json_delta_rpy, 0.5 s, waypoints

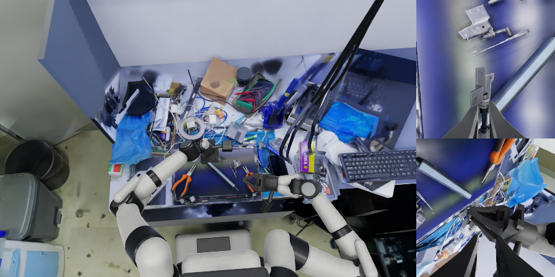R 318 -133 163, 31 79 -52, -19 59 78, 15. L 436 -28 75, -16 -43 -89, -99 5 15, 9. Camera 53 25 1246, 38 -2 -92, -6 -100 -1

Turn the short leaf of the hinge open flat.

{"right": {"position": {"x": -3.1, "y": 0.2, "z": -3.7}, "rotation": {"roll": 0.0, "pitch": 0.6, "yaw": 0.1}}, "left": {"position": {"x": 26.1, "y": -28.6, "z": -22.9}, "rotation": {"roll": 7.5, "pitch": -2.4, "yaw": 8.1}, "grip": 0.00}}
